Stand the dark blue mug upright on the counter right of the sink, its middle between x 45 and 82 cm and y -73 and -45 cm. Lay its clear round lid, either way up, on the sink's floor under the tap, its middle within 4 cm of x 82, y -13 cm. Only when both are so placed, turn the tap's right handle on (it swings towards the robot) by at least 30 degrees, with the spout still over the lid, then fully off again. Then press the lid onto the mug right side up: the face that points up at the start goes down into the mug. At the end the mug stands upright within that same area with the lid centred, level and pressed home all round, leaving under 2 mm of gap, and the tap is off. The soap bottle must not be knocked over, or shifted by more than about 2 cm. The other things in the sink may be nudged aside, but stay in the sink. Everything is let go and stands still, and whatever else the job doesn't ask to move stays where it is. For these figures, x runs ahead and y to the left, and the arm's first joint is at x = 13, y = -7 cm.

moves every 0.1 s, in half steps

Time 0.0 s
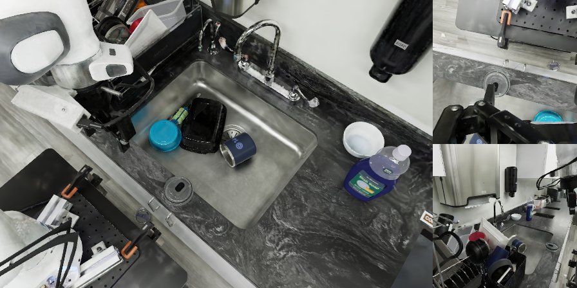C563 R442649326502596472412515546088e373550252

R535532521504506499491
R571566542508512499491
R602596560510520499493
R619614565508524501500
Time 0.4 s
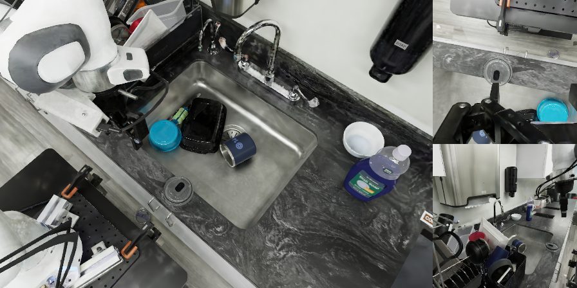C563 R449657332502598478415513551079e379546259

R627620568506524501500
R632618573504524499500
R637616577504524499500
R637616577506524497500
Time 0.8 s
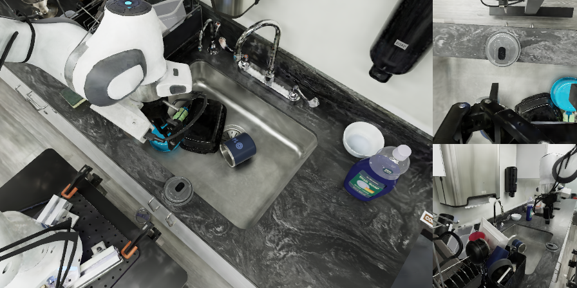C563 R466673341499599484421509561080e398542279

R639618578506524497500
R637618579508524497500
R637618579508524499500
R635618581510526499500
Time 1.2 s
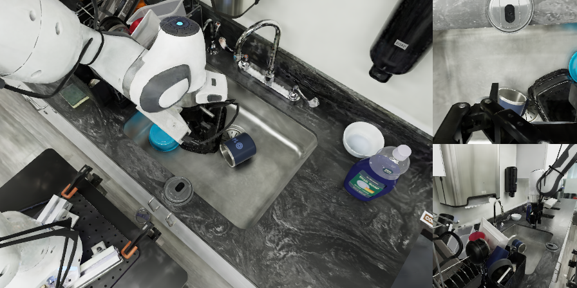C563 R484689351499599488428508569080e418547298

R631620582512526498500
R629620582512526498500
R625624579512524498507
R623626579512524498507
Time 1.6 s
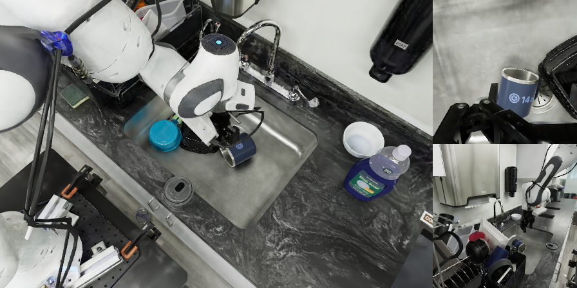C563 R501706361499600494436504577084e435560311

R607618569510520499505
R592610563510518499500
R573588554508514499500
R559570546508512499500
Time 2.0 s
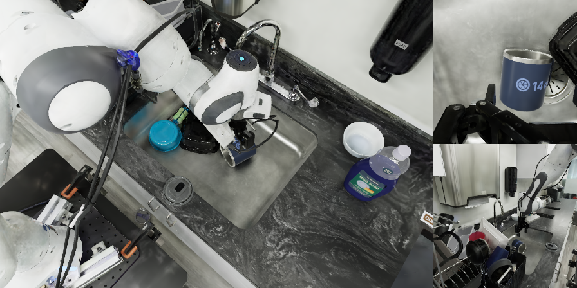C563 R512722367499600497441502581086e446573319

R546546536508510499500
R535528529506510499500
R526514522506508499500
R517504518504506499500
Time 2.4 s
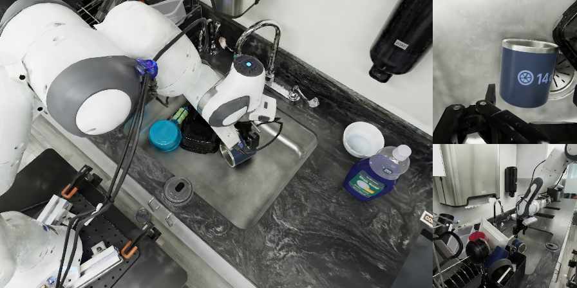C563 R516727370499600498443501582086e450579321

R512500514504506499500
R510498511504506499500
R507498509504506499500
R507498509504506499500
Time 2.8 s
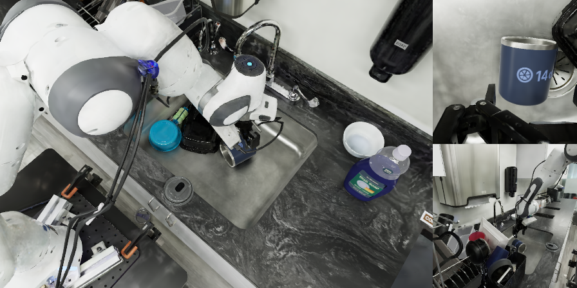C563 R516727371500600499444501583086e450580322

R507498507
R505500505
R503500504
R502502502
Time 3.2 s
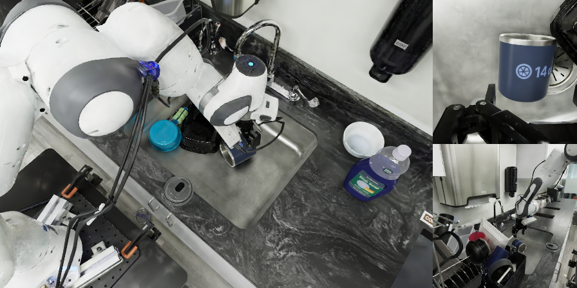C563 R517727372500600500445500584086e450580321

hold
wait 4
R498528498
R496558499500504500500
R496584499
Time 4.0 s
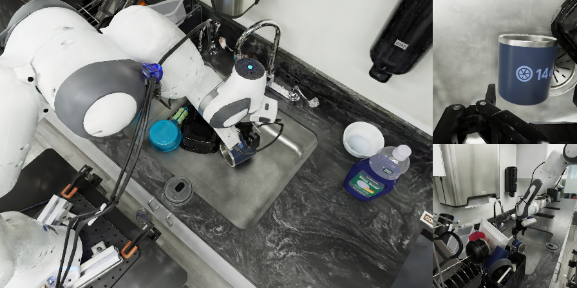C563 R517730371500600500446500584086e451582322

R496600501498506500500
R498592502
R503578506500504500500
R505558507
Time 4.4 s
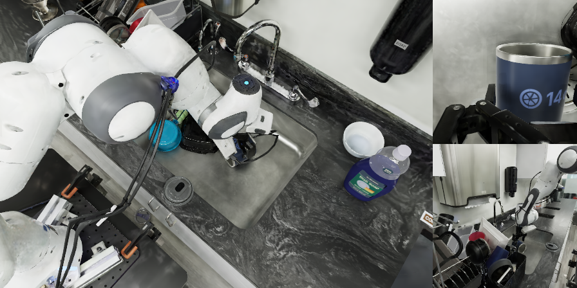C563 R515744371499600500448500585086e455591325

R507544507
R507532507
R505524505
R505514503
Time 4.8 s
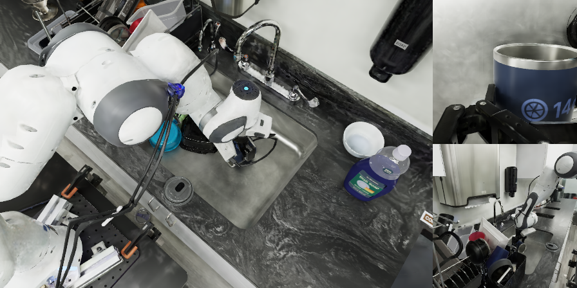C563 R516749371499600500448500586087e456596326

R503508504
R502504502
R502504502
R502504502500500498460
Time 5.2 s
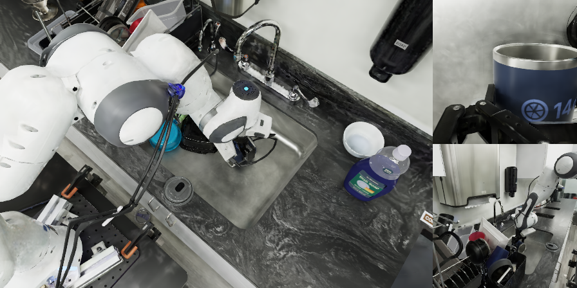C563 R516749372499600500448499586087e456596326

R502504502500500498460
R504504501500500498460
R504504501
R502504502
R502504502
R502504502
R504504501
R504504501
R502482502
R502460502
R502438502
R502416500
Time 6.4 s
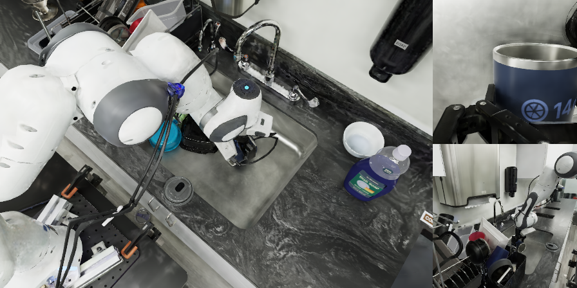C563 R517747373500600501448499586086e456595326

R497422496
R488436490
R481456483495500505490
R479468481495500505490
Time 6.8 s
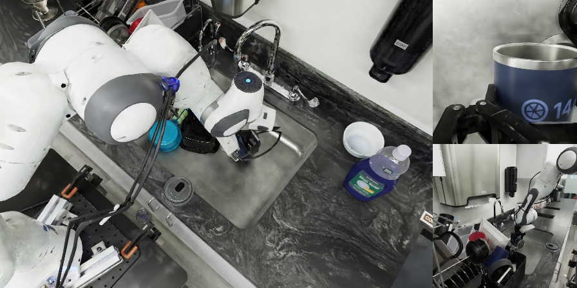C563 R519742374502600502448499586086e455592325

R479474483495500505490
R482474485495500505490
R486474486
R493478491
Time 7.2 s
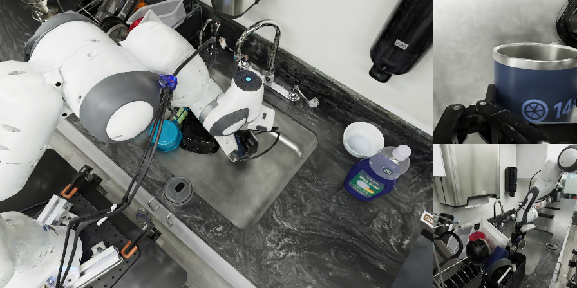C563 R517740372500600501449499586086e454590325

R497486494
R497496496
hold
R500508502
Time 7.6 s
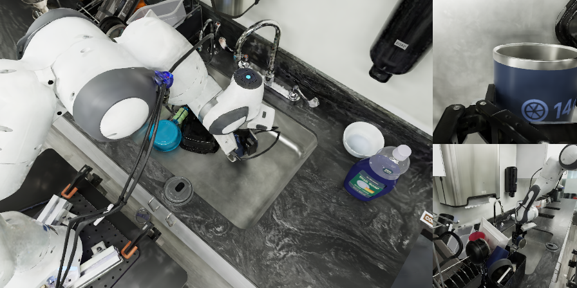C563 R516738371499600500449500586086e453587324

R503508504
R505506505
R507506503
R507506503
R507506503
R507506503
R505506505
R505506505
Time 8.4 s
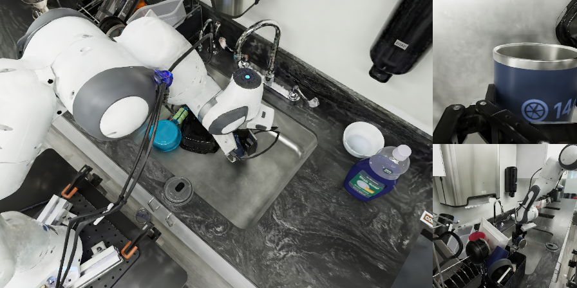C563 R516738371499600499449500586086e453587324

R505504505
R505502503
hold
hold
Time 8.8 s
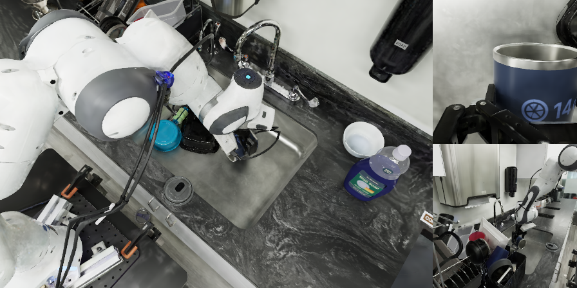C563 R516739372499600500448500586086e453588325

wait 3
R500480474494486503490
R501460449487472508490
R501440425482458513490
R501422411478452515490
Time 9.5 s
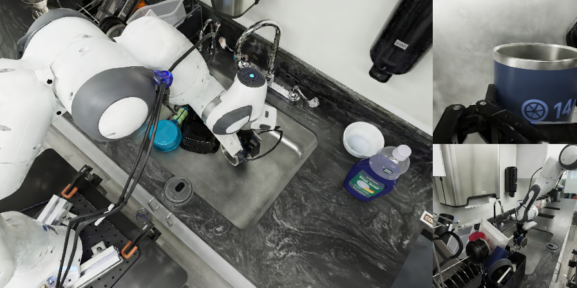C563 R517737368498600496442502581086e453587324

R500412403476450516490
R497410399476448518490
R491412398476446518490
R487416399476446518490
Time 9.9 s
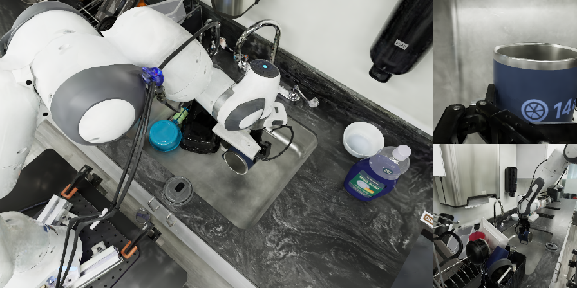C563 R519726355493598482423506563086e452580319

R485416397474446518490
R485418397474446518490
R487418399474448518490
R489420399474448518490
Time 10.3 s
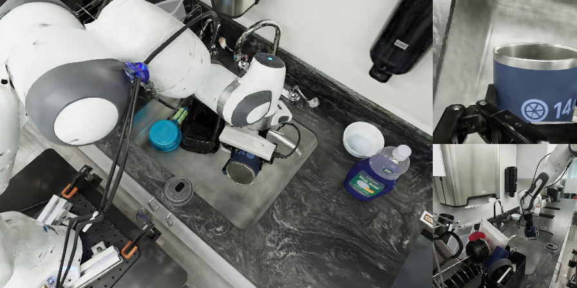C563 R520716342492594468409506542086e449574316

R497424401472450516490
R502430405468450515490
R511438409463452512490
R516444417461454508490
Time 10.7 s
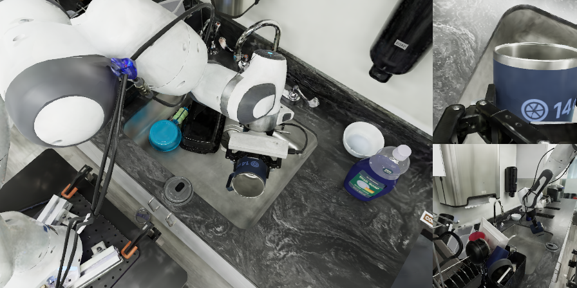C563 R522708330496588453402506520086e447571315

R523452424458456506490
R528456429456458504490
R537460434454460503490
R543468437452462501490
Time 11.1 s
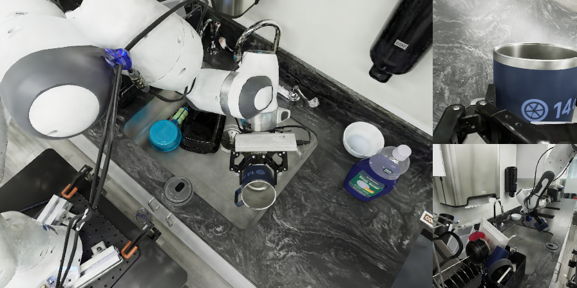C563 R526703321506577437400508500086e446571317

R552476442451464499490
R557482447449466497490
R561484448449466497490
R563484450447466496490
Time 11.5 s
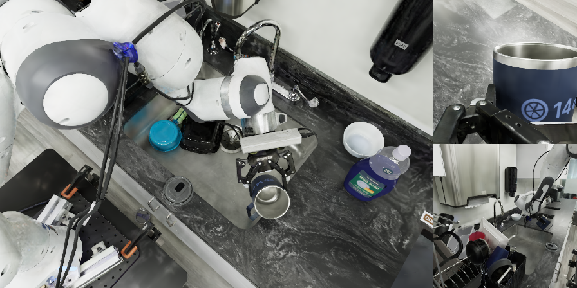C563 R533701313519562424402509482086e446576322

R564482452447468494490
R564482454447468494490
R564482456446470492490
R562482456446470492490
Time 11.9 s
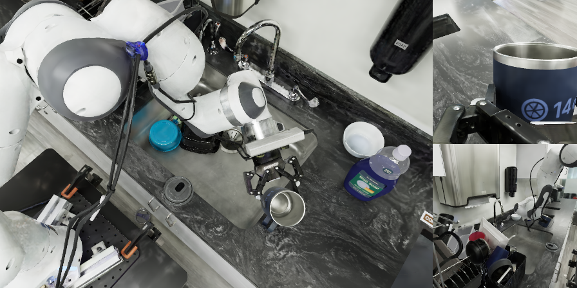C563 R542700307533542416406505466086e447583328

R559488461446472488490
R554496466445476486490
R539512476444482480490
R527524488446488478490
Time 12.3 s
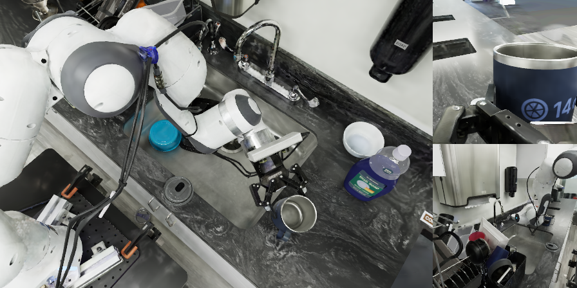C563 R548701302544520412410501456086e448594334

R520522497457492480490
R516522502467494485490
R516514502474494488490
R516502498482496490490
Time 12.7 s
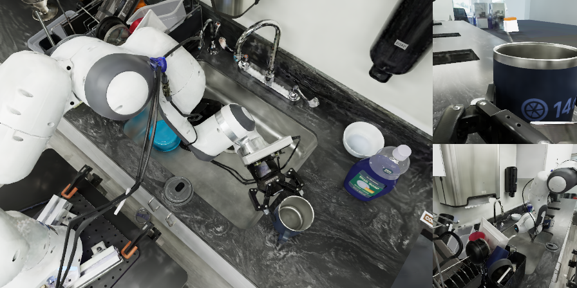C563 R548707302547506412412500453086e448607339

R514498496487498494490
R511498494489498496490
R509502495491498497490
R505506493491500497490
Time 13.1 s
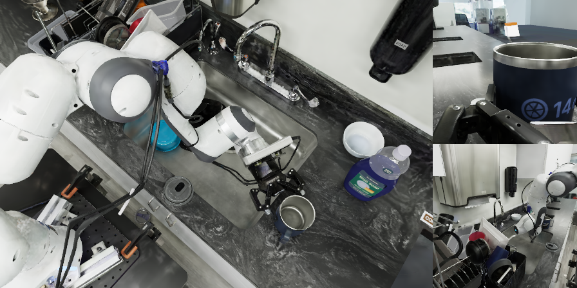C563 R549708302547503412412501453086e449610340

R505512491491500497490
R503516491494500499490
R503516491
R502516490
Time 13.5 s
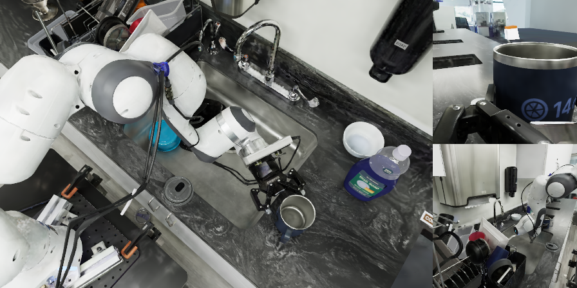C563 R550708303547501412412501453086e449612340

R501516490
R501516490
R501516490
R501516490
R501516490
R501516490
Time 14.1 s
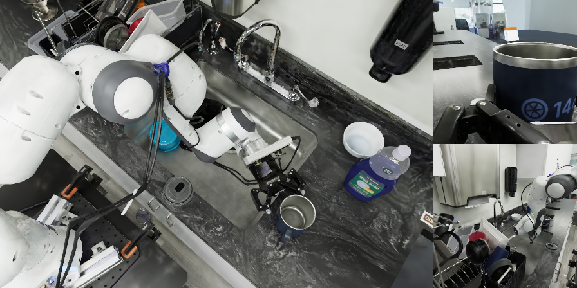C563 R550708303547500412412501453086e449612340

R501516490
R501516490
R501516490
R501510496
R500504500
R500504500498498502514
R500504500
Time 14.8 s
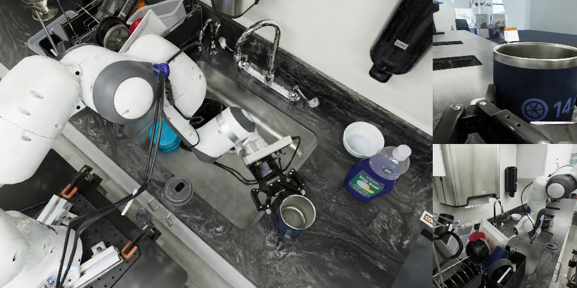C563 R550708303547500412412501453087e449613340

R500504500
R500504500
hold
hold
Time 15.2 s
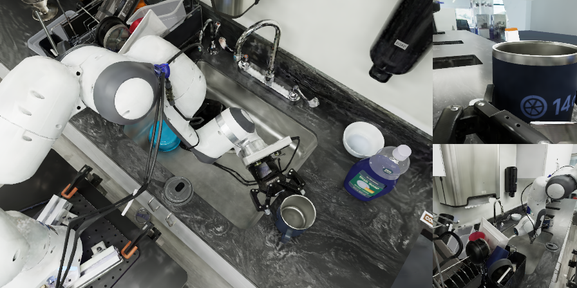C563 R550709303547500412412500453089e449613340

hold
hold
hold
hold
hold
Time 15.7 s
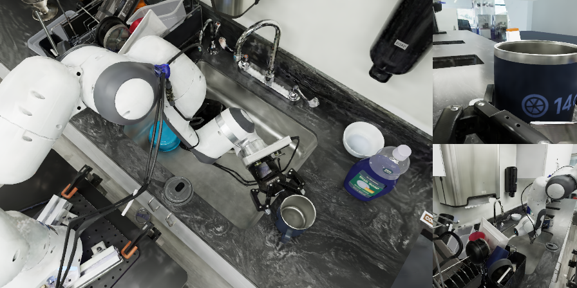C563 R550709303548500412412500452089e449613340

hold
R492498511
R486496526
R471492551
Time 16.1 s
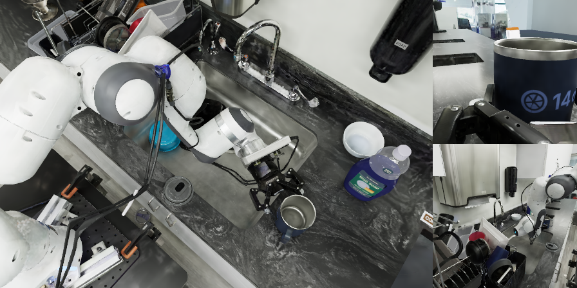C563 R549710304548500412412500452089e449613340

R458484571
R427480584502510500500
R402480587504518501500
R373484584507528503500
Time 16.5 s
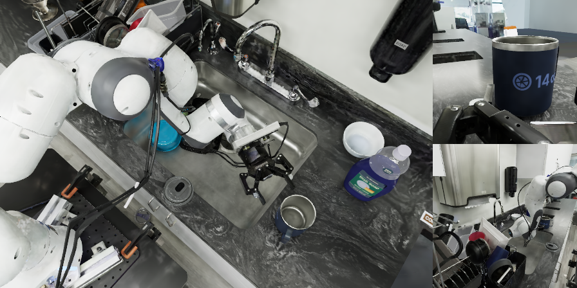C563 R540709316545501411411501455089e445612343

R360488577509534505500
R351490571511538504500
R350492567511538504500
R352494564513538504500
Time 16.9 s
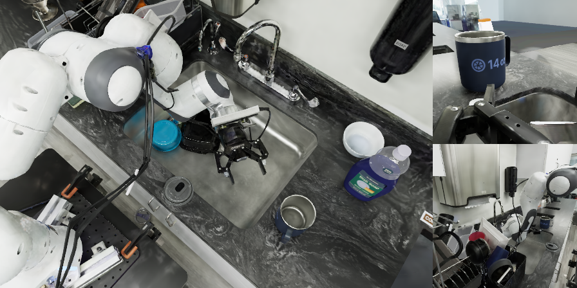C563 R519708327530507405405502470089e440610346

R350494567513538504500
R350496565512540502500
R350498565512540500500
R349504557512542498500
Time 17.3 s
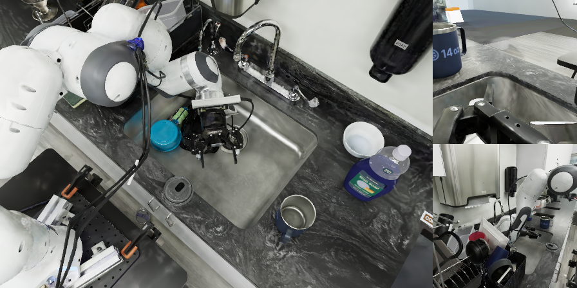C563 R498707337512513402401500488089e437609348

R348508549514542498500
R367518518512540498500
R389522488510536499500
R415522470508530499500
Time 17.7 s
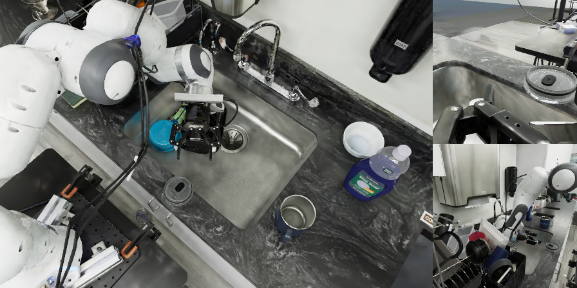C563 R482710341496519402400500504089e436609348

R430520462506528499500
R447518467508522499500
R456516478508518499500
R466510487508512497500
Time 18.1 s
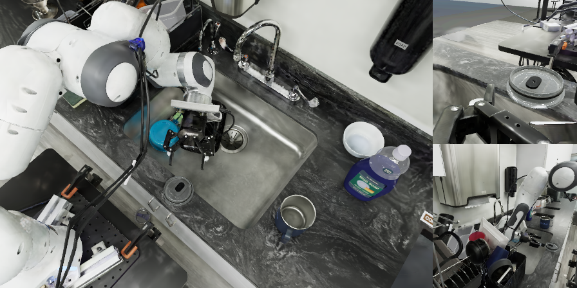C563 R475712336486519403401499514089e438607347

R473506494508508497500
R475504498508506497500
R478504499506506497500
R478506499506506497500
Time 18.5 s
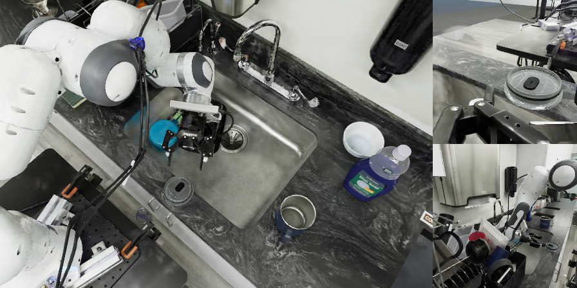C563 R474712336486520403401499514089e438606346

R480506499506506497500
R484504498504506497500
R490500499
hold
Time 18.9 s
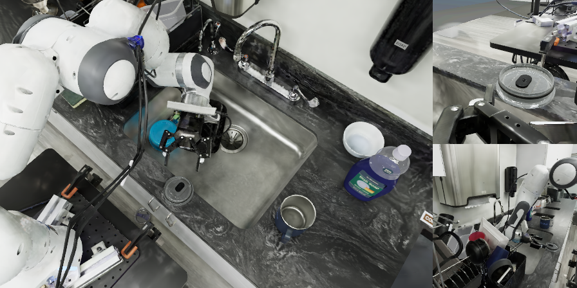C563 R472713336483522404401499517089e438605346

hold
hold
hold
hold
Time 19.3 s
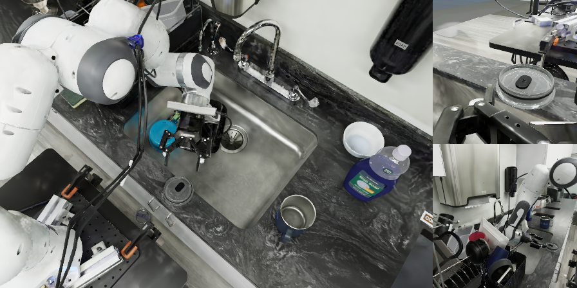C563 R472713336483522404402500518089e438604346

hold
hold
hold
hold
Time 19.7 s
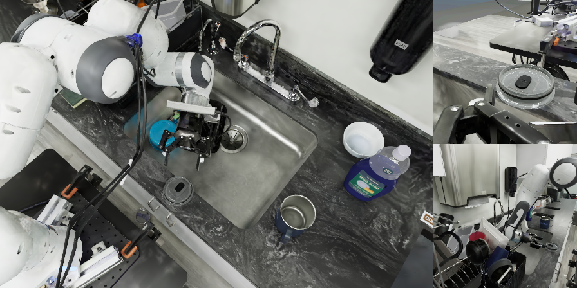C563 R472713336483522404401500517089e437604346

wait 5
R499514482
R497524466
R496526456
R493522453
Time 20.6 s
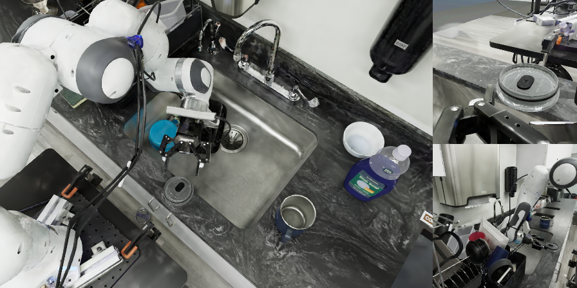C563 R471715332483522404401500517089e437604346

R494516458
R494510462
R498504470
R498500476
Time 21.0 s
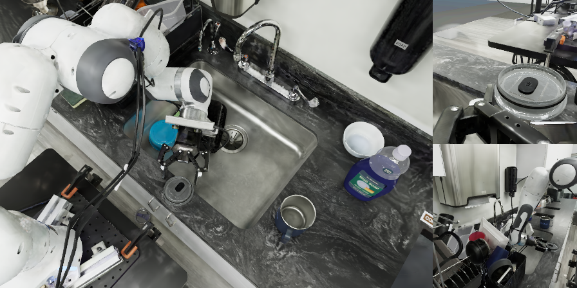C563 R470718327483521404402499517089e438604346

R500494486
R501492492
R503490495
R504490497
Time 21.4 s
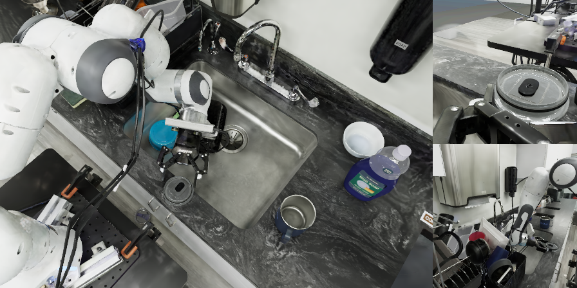C563 R470719326483521404402499517089e438604346

R504490497
R504490497
R504492497502498498460
R502494498502498498460
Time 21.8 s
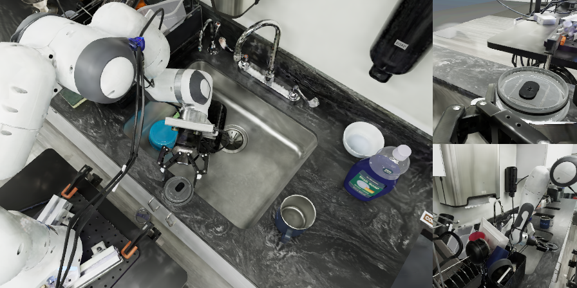C563 R470718325482522404402500518082e438602345

R502498498502498498460
R502500500500498500460
R502500500500498500460
R502500500500498500460
